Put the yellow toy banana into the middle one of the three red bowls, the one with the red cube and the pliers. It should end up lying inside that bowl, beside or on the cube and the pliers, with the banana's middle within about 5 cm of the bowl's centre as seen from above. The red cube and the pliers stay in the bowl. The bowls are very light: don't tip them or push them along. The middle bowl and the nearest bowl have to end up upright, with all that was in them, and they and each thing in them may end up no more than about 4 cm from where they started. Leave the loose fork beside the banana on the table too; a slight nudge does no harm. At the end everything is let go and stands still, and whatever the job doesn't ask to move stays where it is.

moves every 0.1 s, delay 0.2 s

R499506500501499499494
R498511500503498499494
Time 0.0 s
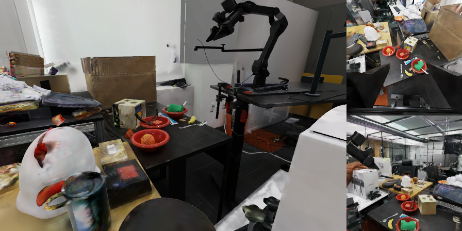C519 R548480505427566482478502597085

R496514500503498499500
R496513500503498499500
R496513500503498499500
R497510500503498499500
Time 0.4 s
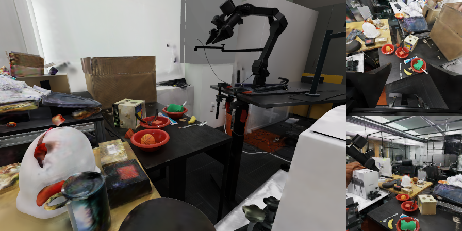C519 R547485505429569483475499597078

R497510500503498499495
R497511500504498499495
R496513500504497498500
R496514501504497498500
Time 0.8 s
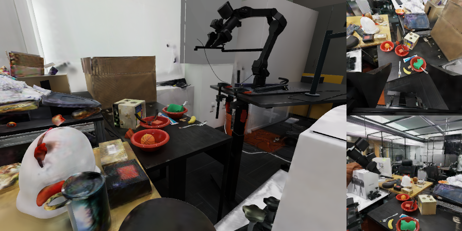C519 R546490505431571483472496596070

R496514501504497498500
R496514500504497498500
R497514499504497498500
R497510500503498499500
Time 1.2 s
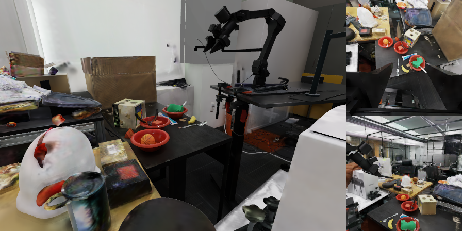C519 R545496505435574485468491594072

R497510501503498499496
R497511500504497498500
R496514500505497497500
R496514500505496498500
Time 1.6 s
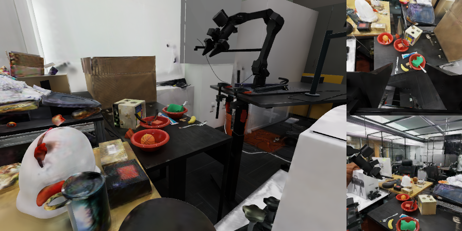C519 R544501505437576486464488593066

R497514500504496498500
R496514501504496498500
R497511500504497498500
R497511500504497498496
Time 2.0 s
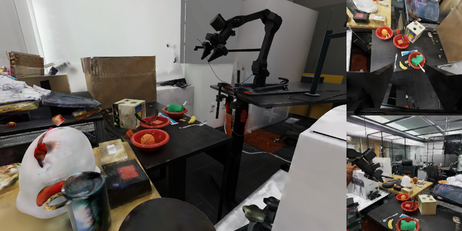C519 R543507505441580487459484590066

R496512500504497498500
R496514501504496498500
R496514501505496498500
R496513500505496497500
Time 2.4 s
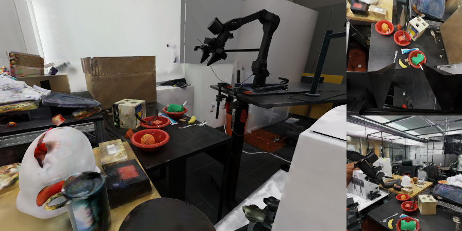C519 R542512505444582488454481587060

R496513500504496497500
R497508500502497499500
R498509500503497499496
R497511500504496498500
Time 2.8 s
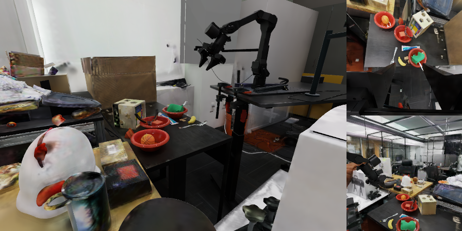C519 R541517506448585490448478583060

R496514500504496497500
R496513501504496497500
R496513500504495497500
R496512500504495498500
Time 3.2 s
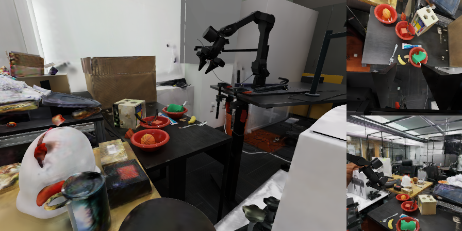C519 R540523505452587491443477579054

R496513500504495498496
R497513500504496497500
R496513500504495497500
R496514500504495497500
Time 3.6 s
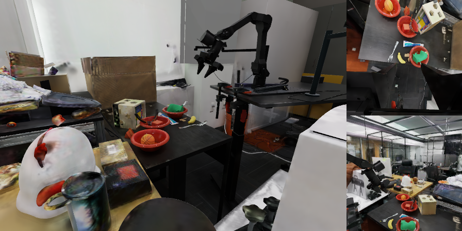C519 R539529506456590493437475574048

R496514499504495497500
R496513500504496497500
R496512500503496497500
R496513501503495497500
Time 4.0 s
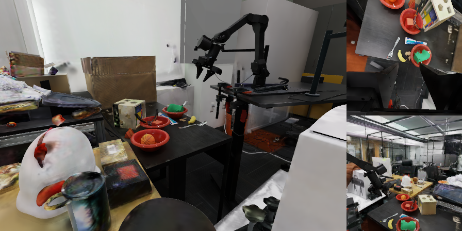C519 R538535506461592495431475568048

R496513500503495498500
R496513500503495498500
R496514500503495497500
R496514500504495497500
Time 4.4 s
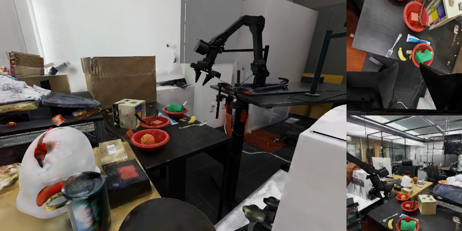C519 R537540506466594496426475562048

R496507500502497499500
R497507500502497498500
R496510500502496498500
R497514500503496497500
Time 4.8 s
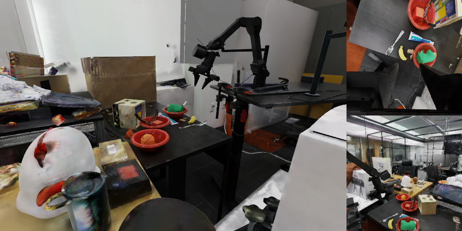C519 R536545506469595498422476557048

R496514500503496497500
R495513500503495498500
R496514500502495497500
R497511500502496498500
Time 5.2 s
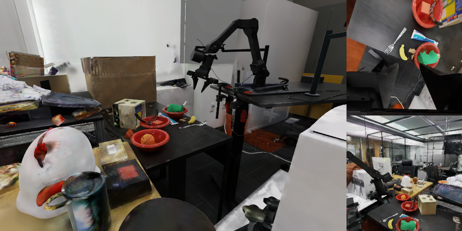C519 R535551506474597499417478551048

R496510500502497498500
R497513500502496498500
R496514500502496498500
R496514500502496497500
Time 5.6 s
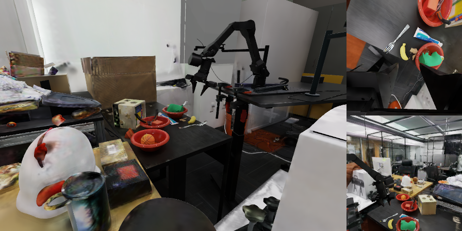C519 R534556506478597501413480546048

R496513500502496497500
R496513500502495498500
R496513500502496498500
R496511500502497498500
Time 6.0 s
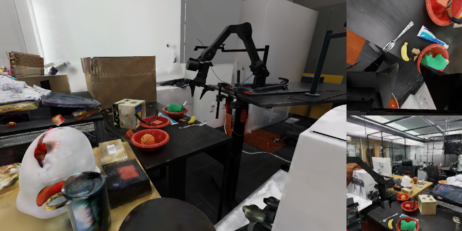C519 R534562506482598502410483540048

R496510500501497499500
R497512501501497499500
R497513500
R496511500501498499500
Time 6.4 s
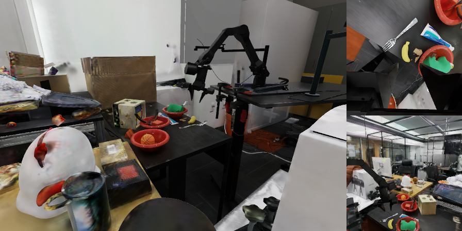C519 R533567506485599503408485536048

R497510500
R497509500501498499500
R497509500
R497507500501498500500
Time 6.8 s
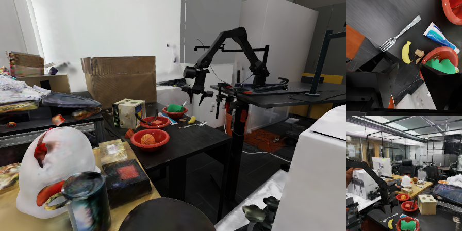C519 R532572506486599503407486533048

R498506500
R497505500500499500500
R498503499
R498503499
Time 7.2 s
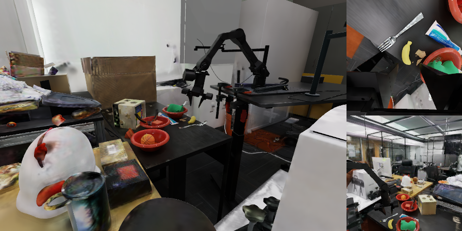C519 R532575507487599504406487532048

R498503499
R498504500
R497503499
R498504499
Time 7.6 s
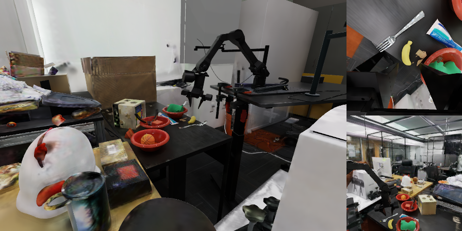C519 R532577507488599504406487532048

R498503499
R498503499
R498504500
R499504500
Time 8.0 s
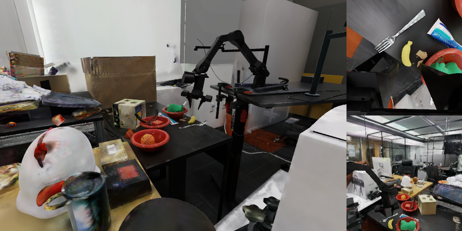C519 R532578507487599504406487532048

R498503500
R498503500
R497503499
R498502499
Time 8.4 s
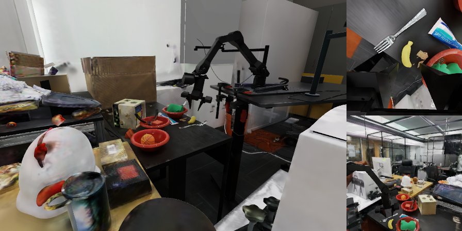C519 R532580507488599504406487531048

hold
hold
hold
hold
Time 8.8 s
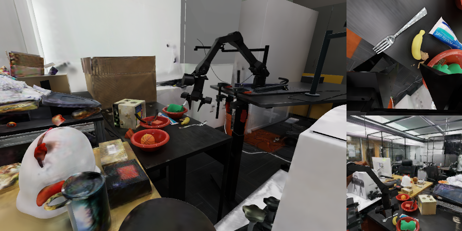C519 R531581507487599504406487531048

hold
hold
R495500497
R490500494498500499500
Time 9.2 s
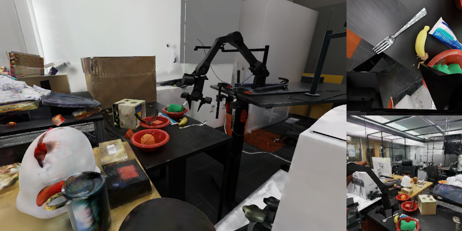C519 R531581507487599504406487531048

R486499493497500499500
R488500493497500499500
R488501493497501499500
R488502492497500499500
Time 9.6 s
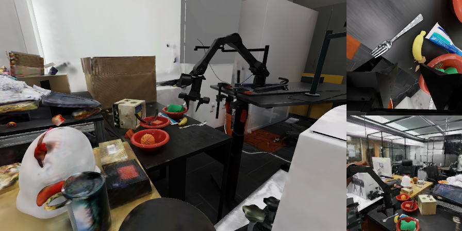C519 R527581504488599501406488531048

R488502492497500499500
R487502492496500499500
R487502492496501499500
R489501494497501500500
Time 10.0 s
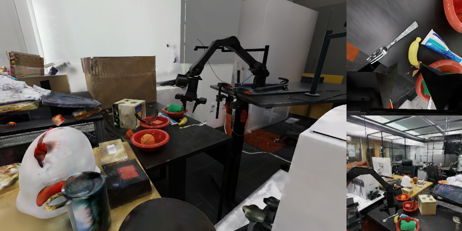C519 R522582501490599496406491532048

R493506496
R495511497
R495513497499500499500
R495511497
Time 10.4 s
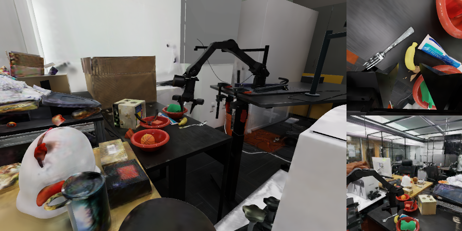C519 R519584499490599494406493534048

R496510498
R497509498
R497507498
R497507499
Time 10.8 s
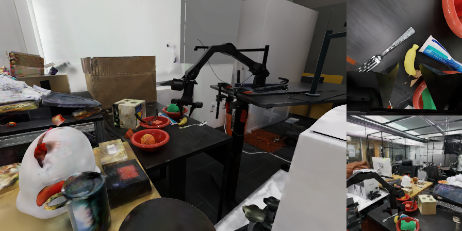C519 R517589498491599493406494533048

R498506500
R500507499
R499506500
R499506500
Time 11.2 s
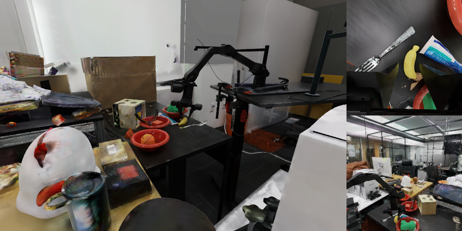C519 R517591498491599493406494533048

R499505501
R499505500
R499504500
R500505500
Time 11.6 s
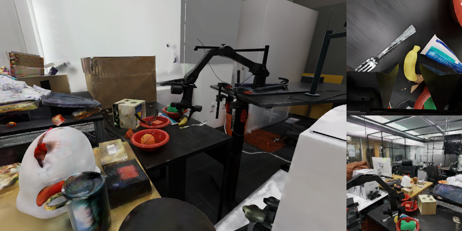C519 R517593498491599493406494533048

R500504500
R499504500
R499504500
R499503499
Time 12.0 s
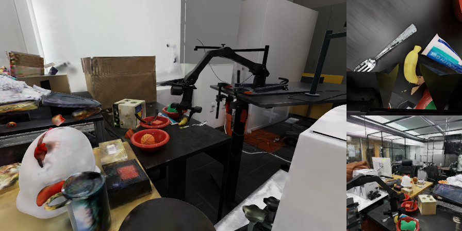C519 R516595498491599493406494533048

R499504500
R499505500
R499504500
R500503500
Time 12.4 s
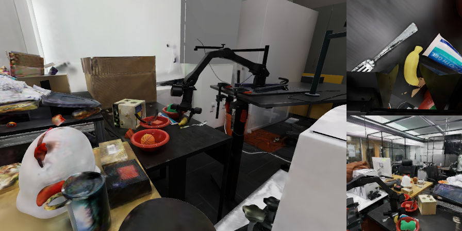C519 R516597498491599493406494533048

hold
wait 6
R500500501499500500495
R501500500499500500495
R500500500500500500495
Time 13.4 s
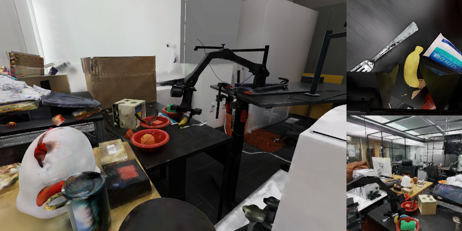C519 R516598498491599493406494533047

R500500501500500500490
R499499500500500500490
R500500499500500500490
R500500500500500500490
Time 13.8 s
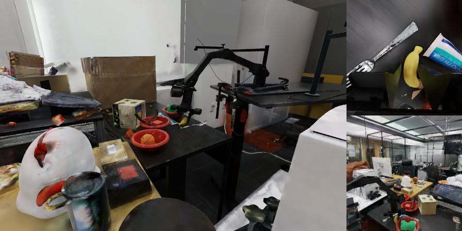C519 R516598498491599492406494534028

R500500501500500500495
R500500500500500500490
R501501500500500500490
R500500499500500500495
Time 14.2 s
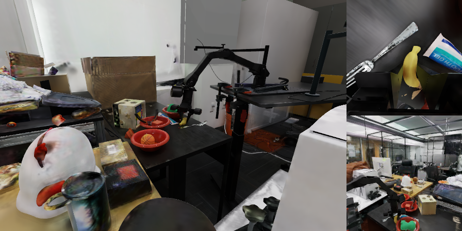C519 R516598498491599492406494534025

R500500499500500500490
R499500500500500500495
R499500501500500500495
R501490498500500500495
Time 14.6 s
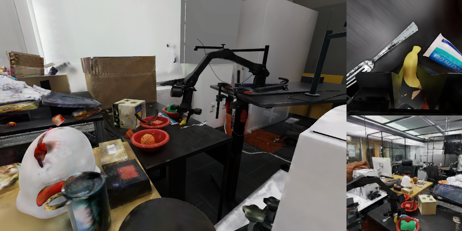C519 R516598498491599492406494534024

R502482496500500500505
R502469494499502502500
R501461492498505503500
R497459490496509506500
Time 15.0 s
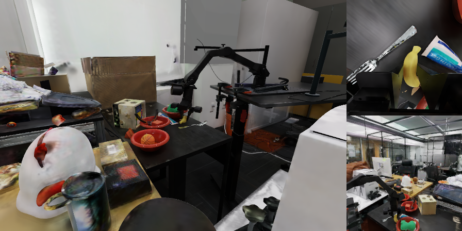C519 R517591496490599492406493534024

R493461490495513509500
R489469490494515510500
R484472491493516510500
R480478489492515509500
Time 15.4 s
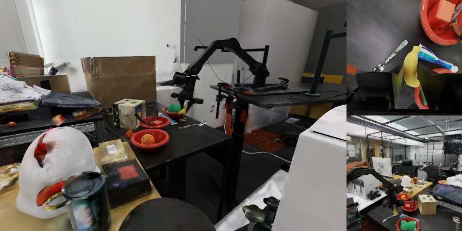C519 R514576492478597489414486549024

R478481488491515509500
R481488490493511508500
R484492493495508506500
R487495494495507505500
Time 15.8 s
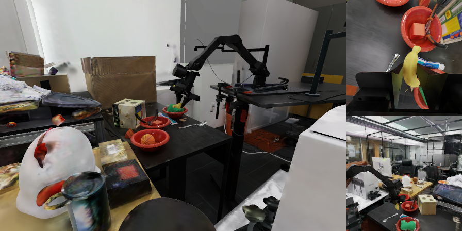C519 R505569488463592485428483568024

R486494494495507505500
R492497497497505502500
R492499496497504502500
R489499495495505503500
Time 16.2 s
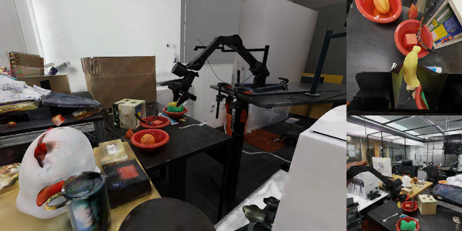C519 R501567485457589483435483574024

R486498494494507504500
R486499494495507504500
R491499496497504503500
R491500496497503503500
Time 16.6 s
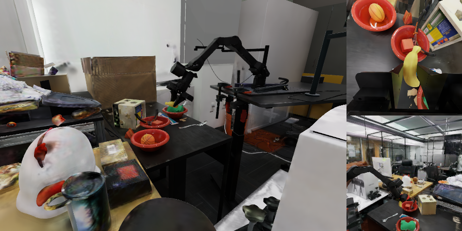C519 R496566483451585481442484580024

R489501496496505503500
R486500495495506504500
R486500494494506504500
R489500495496504503500
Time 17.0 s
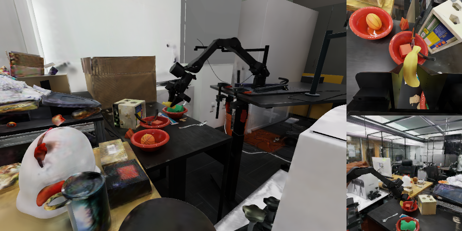C519 R492567482446582481448486584024

R490501496497503502500
R490502496496503502500
R490501495496504503500
R491503496496504502500
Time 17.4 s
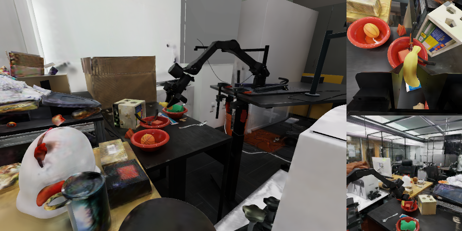C519 R487567480442579479453489588024

R492502496497503502500
R493501497498502502500
R493501498498502502500
R494501498498502501500
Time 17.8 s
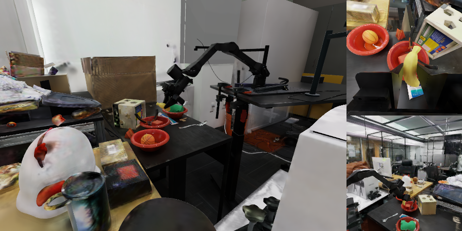C519 R484568478439576478457491590024

R495501499
R495501498498501501500
R496502499
R496501498498501501500
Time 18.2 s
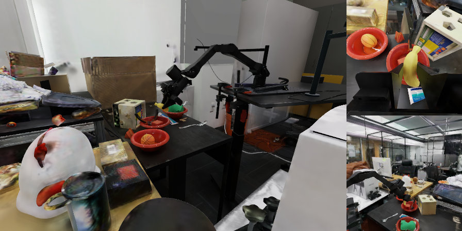C519 R482568477437575478459493591024

R496502498
R496501498499502501500
R496501498
R496502498498501501500
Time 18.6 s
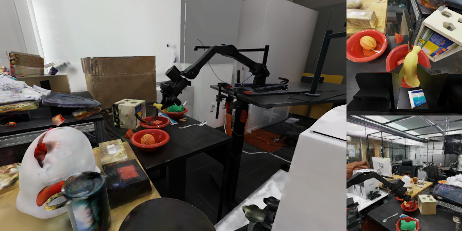C519 R480569477436574478461494592024

R495502498
R496503499499501500500
R496501498499501501500
R496501499499502501500
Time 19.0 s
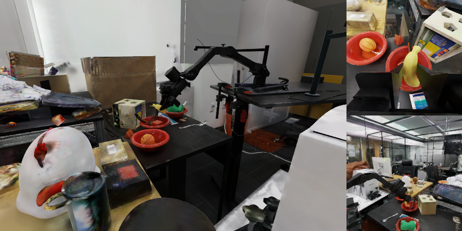C519 R479569476435572477462495593024

R497501499
hold
hold
hold
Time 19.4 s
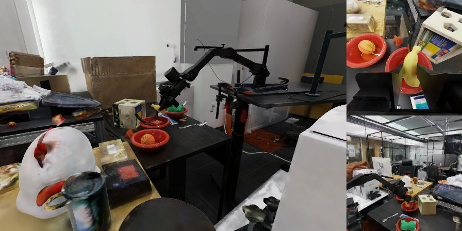C519 R478570475434572478464496593024

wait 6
R498503498
R496507496
R494506496
R495506497
R496506499
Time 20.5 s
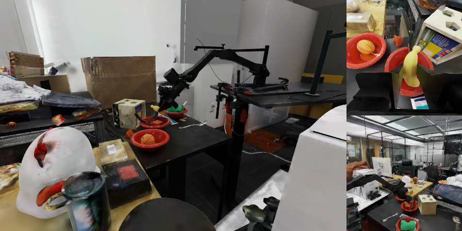C519 R476572474434572478464496593024

R497505499
R498505498
R498505499
R498504499
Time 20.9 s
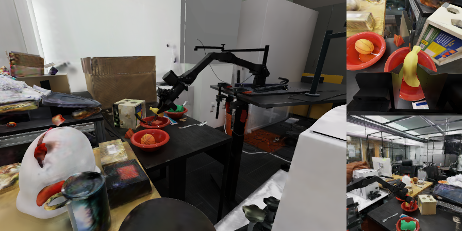C519 R475574473434572478464496593024

R497504499
R498504499
R498504499
R498504500
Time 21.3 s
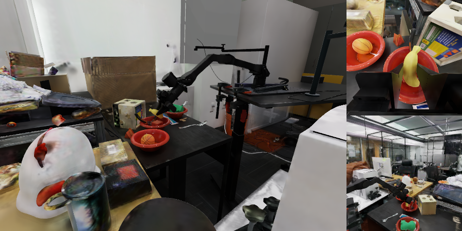C519 R475576473434572478464496593024

R499503500
R499503500
R499503500
R499503500
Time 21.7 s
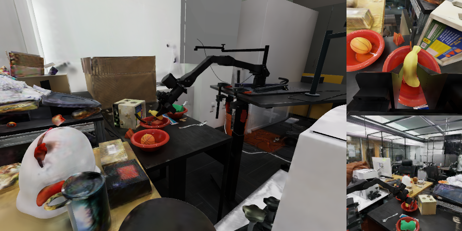C519 R474578473434572478464496593024

R499504500
R499504500
hold
hold
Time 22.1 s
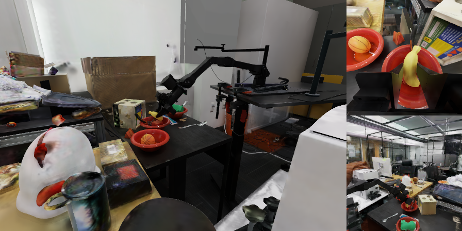C519 R474579473434572478464496593024

hold
hold
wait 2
R500501500500500500524
R500500500500500500524
